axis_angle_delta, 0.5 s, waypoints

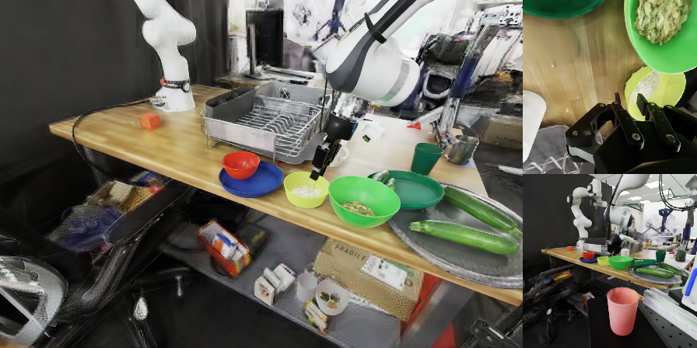R 634 111 48, 2 31 -95, -48 84 26, 36. Camera 191 520 412, 75 -40 -53, -45 -89 3

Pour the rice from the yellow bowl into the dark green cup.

position: 0.2 0.9 -1.9; rotation: -0.86 -0.10 0.50 0.3; gripper: 3.6
